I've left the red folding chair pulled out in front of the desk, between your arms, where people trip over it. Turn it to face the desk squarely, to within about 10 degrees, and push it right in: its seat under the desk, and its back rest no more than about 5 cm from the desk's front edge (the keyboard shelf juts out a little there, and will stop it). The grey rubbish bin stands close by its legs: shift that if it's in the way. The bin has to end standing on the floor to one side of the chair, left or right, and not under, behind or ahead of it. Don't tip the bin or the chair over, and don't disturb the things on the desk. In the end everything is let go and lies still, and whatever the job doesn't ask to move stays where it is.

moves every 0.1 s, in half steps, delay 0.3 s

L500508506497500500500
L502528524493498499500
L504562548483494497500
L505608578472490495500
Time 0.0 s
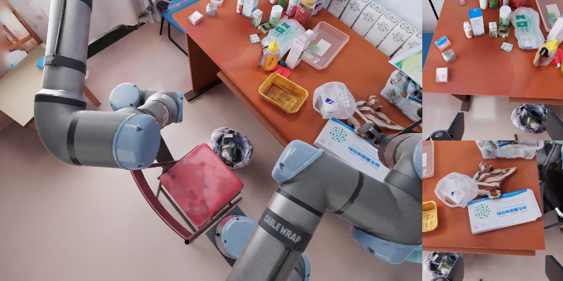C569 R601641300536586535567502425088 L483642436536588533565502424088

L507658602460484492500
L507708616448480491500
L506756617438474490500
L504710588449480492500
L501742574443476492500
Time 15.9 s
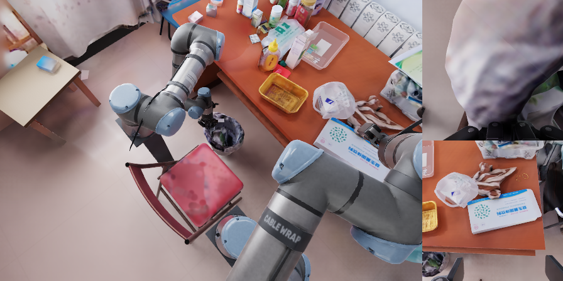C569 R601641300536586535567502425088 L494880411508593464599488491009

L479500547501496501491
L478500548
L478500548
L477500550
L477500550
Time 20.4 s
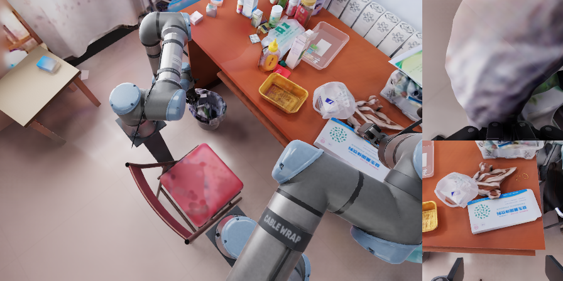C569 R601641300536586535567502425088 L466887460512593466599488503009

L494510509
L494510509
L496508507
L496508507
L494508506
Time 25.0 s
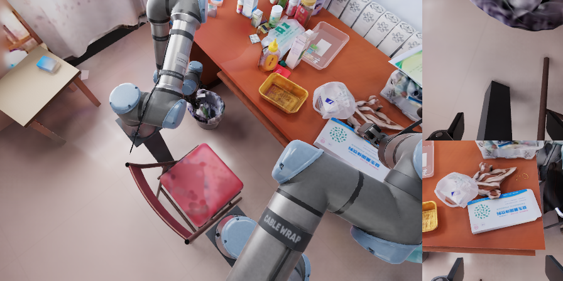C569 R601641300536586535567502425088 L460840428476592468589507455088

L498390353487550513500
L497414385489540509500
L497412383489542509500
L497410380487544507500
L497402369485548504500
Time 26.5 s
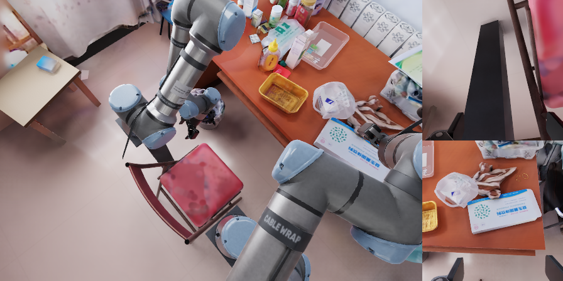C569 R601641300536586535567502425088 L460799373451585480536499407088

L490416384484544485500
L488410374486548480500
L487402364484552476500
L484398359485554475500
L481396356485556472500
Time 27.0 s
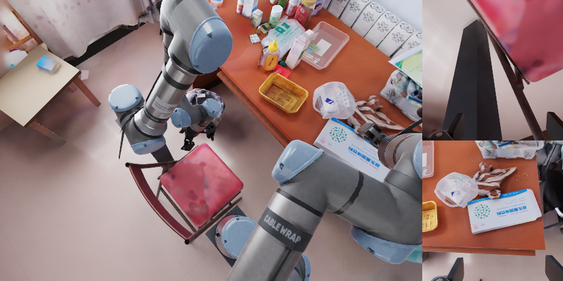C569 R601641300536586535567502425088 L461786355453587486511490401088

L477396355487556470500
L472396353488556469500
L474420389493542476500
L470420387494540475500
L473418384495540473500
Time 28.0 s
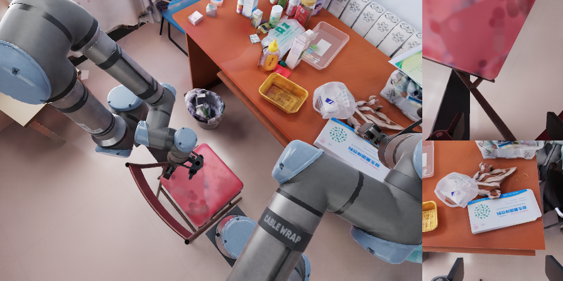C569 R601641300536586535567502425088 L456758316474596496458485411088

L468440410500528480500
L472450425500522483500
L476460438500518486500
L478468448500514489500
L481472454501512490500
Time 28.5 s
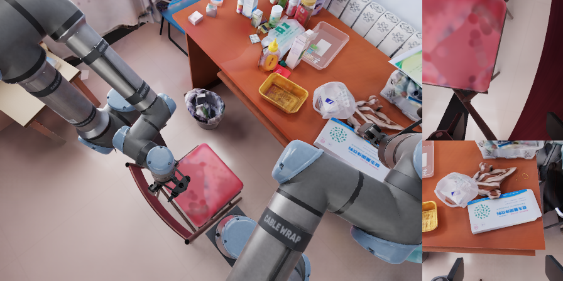C569 R601641300536586535567502425088 L451746299487599499439492421088

L481474456501512490500
L482476461501512493500
L484480465501510493500
L484482468501508493500
L484486471500508494500
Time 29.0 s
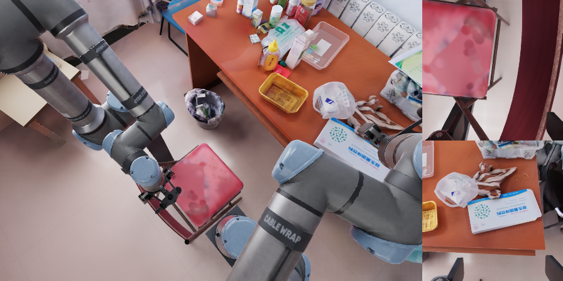C569 R601641300536586535567502425088 L448741291493600500433496426088

L484488471500508494500
L484488473500506494500
L485490475500506494500
L488490478501506496500
L488492480501506496500
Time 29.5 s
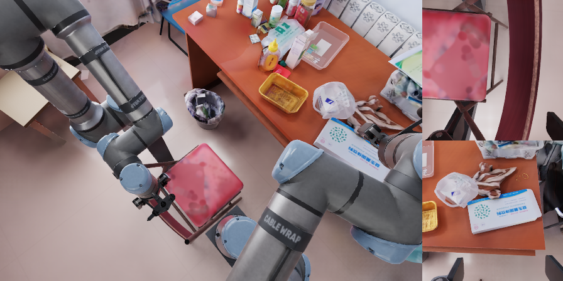C569 R601641300536586535567502425088 L446739286497600501430498429088

L490492482
L490494485
L490494485500504497500
L491494486
L493494487
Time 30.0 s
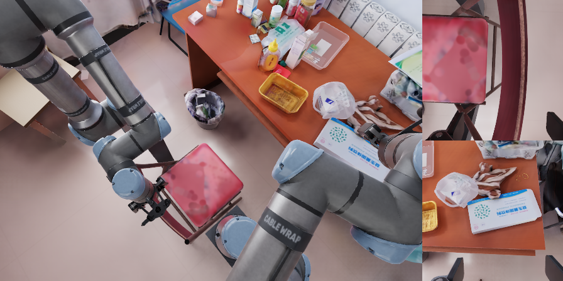C569 R601641300536586535567502425088 L444737283499600502428500431088

L494494489
L494496489500502497500
L494496492
L494496492
L494496492500504497500
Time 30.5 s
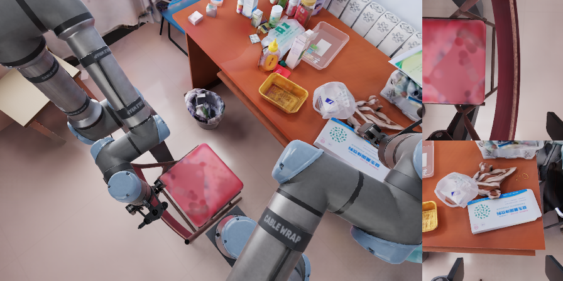C569 R601641300536586535567502425088 L443737281500600502427501432088

L496496493
L496496493
L496496493
L497496492
L497496492
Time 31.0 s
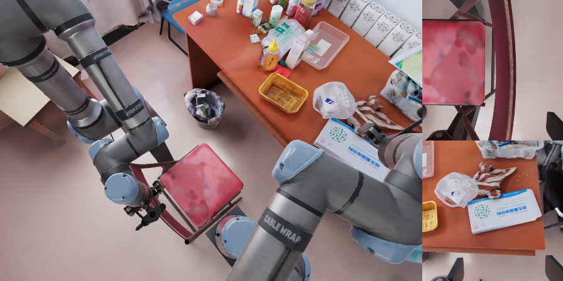C569 R601641300536586535567502425088 L442736280501600502426502433088

L496498493
L496498493501502499500
L496498493
L496498496
L497498497
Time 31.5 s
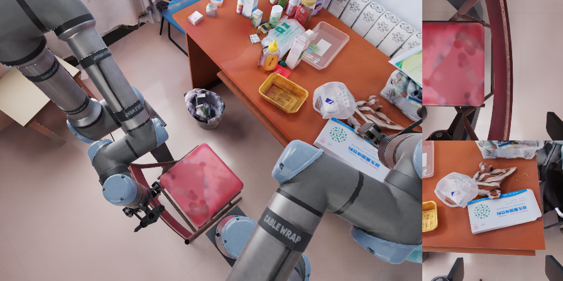C569 R601641300536586535567502425088 L441736279502600502426502433088

hold
hold
hold
hold
L500512500500500500469
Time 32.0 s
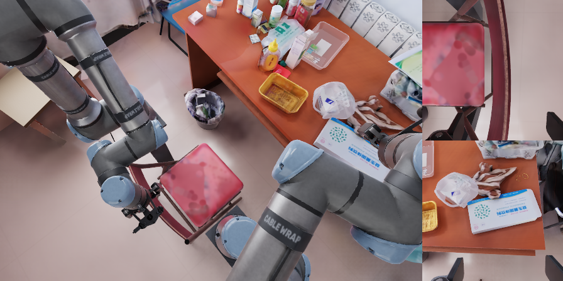C569 R601641300536586535567502425088 L441736278502600502425503434088

L499524499500500500469
L500536497500500500469
L497544500
L496552504500500500486
L496552504
L496550504
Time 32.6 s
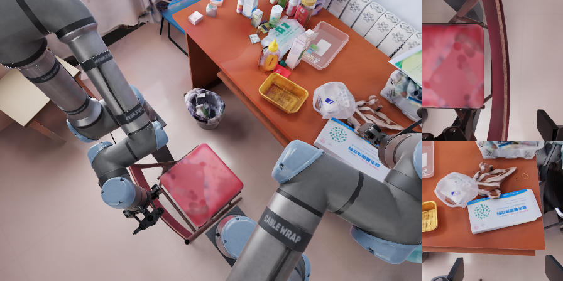C569 R601641300536586535567502425088 L441737277503600502425503434064

L496548504
L497546506
L497542506
L497540506
L496536507
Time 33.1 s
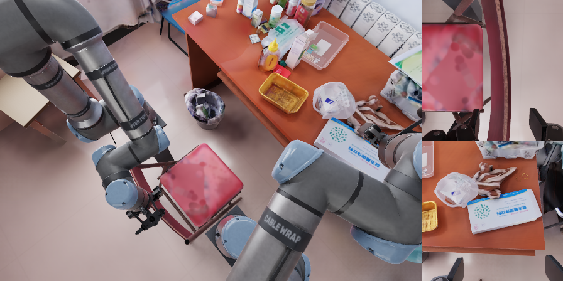C569 R601641300536586535567502425088 L441744277503600502425503434057

L496534507
L496530507
L497528509
L499524507
L499522507
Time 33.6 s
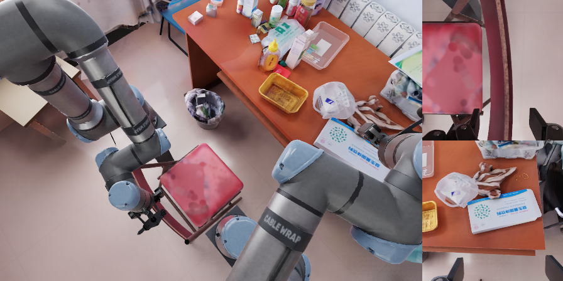C569 R601641300536586535567502425088 L441749277503600501425503434057

L499522507
L496520507
L496518507
L496516507
L496516507
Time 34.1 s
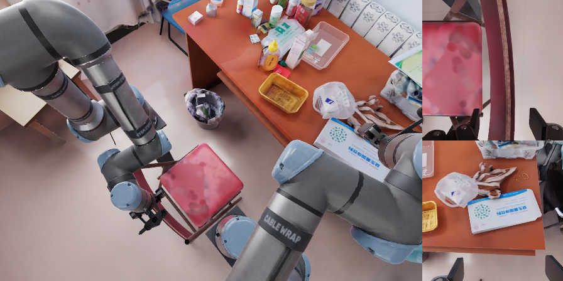C569 R601641300536586535567502425088 L441752277503600501425503434057

L496514507
L496514507
L496512507
L497512506
L497512506
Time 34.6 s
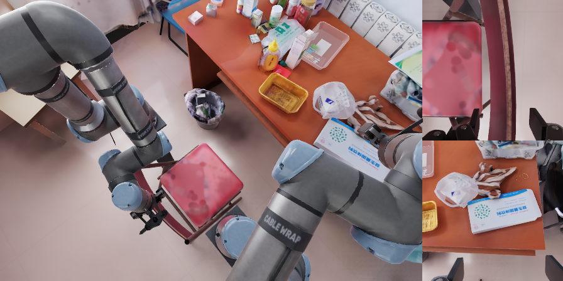C569 R601641300536586535567502425088 L441754277503600501425503434057

L497512506
L496512507
L497512509
L497512509
L497512509
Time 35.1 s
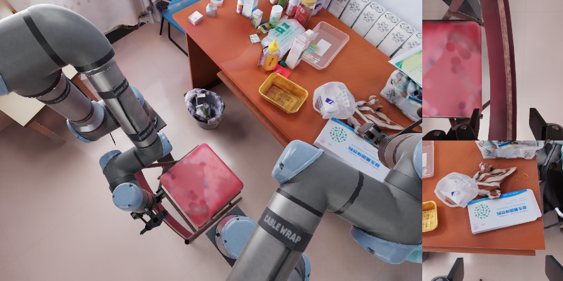C569 R601641300536586535567502425088 L442755277503600501425503434057

L496510507
L496508507
L496506507
L496506507
L496504507
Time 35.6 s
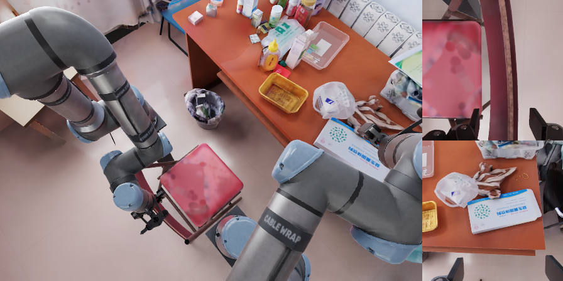C569 R601641300536586535567502425088 L442757277503600501425503434057

L497504506
L499502504
hold
hold
hold
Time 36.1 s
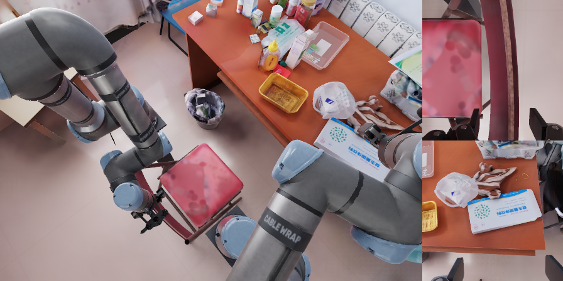C569 R601641300536586535567502425088 L441757277503600502425503434057

hold
L503500503500500500463
L506500506500500500463
L511502511500500500463
L517502517
L526504522500502500479
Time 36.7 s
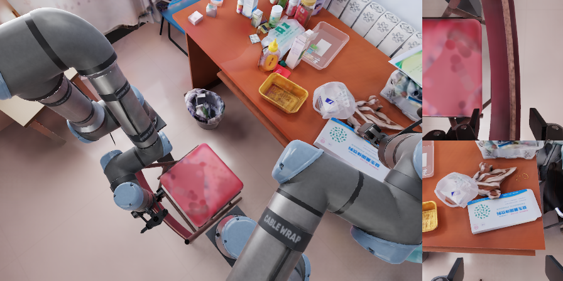C569 R601641300536586535567502425088 L441757278502600502425503434057

L533502529500500500494
L534500531
L536500532
L533500529
L533502529
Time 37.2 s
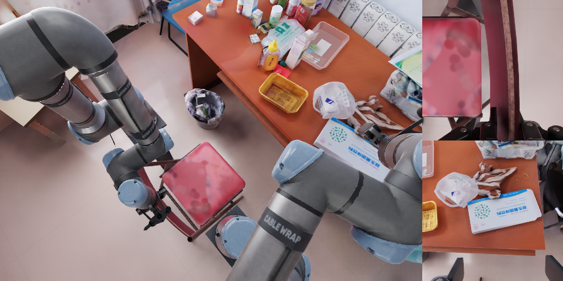C569 R601641300536586535567502425088 L444758280502600502425503434021

L534502531
L534500533
L536500535500502500500
L532498531
L534498531
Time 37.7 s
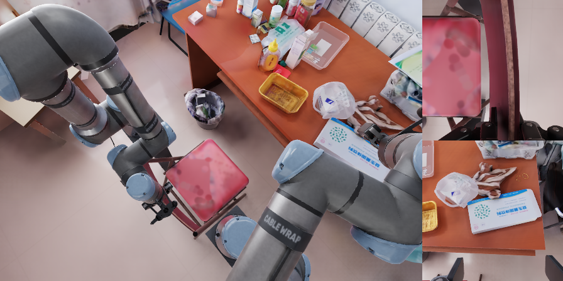C569 R601641300536586535567502425088 L449758285502600502425503434020

L534498531
L536498532
L537498533
L533498529
L533500529
